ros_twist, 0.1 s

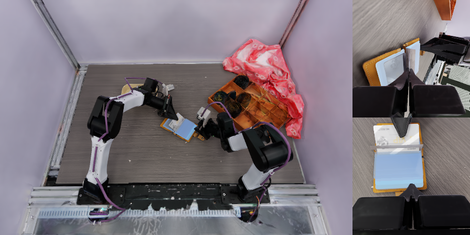R 308 -114 22, 51 75 -43, 83 -56 0, 0. L 361 -16 42, -12 -87 -48, -27 -44 86, 0. Camera -158 -29 966, 49 1 -87, -1 -100 -2

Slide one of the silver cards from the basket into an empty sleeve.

right_twist: {linear: {x: 0.003, y: 0.010, z: 0.021}, angular: {x: 0.10, y: -0.22, z: 0.06}}
right_gripper: {position: 0.000}
left_twist: {linear: {x: -0.001, y: -0.003, z: 0.021}, angular: {x: 0.00, y: 0.00, z: 0.00}}
left_gripper: {position: 0.000}
